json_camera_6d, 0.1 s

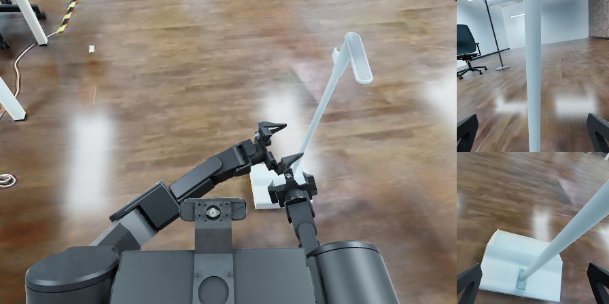R 200 91 1012, -2 -49 87, 95 -27 -14, 99. L 177 -32 861, 93 -34 14, 37 81 -46, 99. Camera 1151, 1 -63 -78
{"right": {"position": [0.200, 0.091, 1.012], "rotation": [-0.303, -0.826, -0.475, 0.953, -0.272, -0.135], "gripper": 0.099}, "left": {"position": [0.177, -0.032, 0.861], "rotation": [-0.046, -0.473, -0.880, 0.367, 0.811, -0.455], "gripper": 0.099}}

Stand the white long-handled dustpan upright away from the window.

{"right": {"position": [0.200, 0.091, 1.011], "rotation": [-0.303, -0.826, -0.476, 0.953, -0.272, -0.135], "gripper": 0.099}, "left": {"position": [0.168, -0.032, 0.852], "rotation": [-0.064, -0.476, -0.877, 0.368, 0.806, -0.464], "gripper": 0.100}}
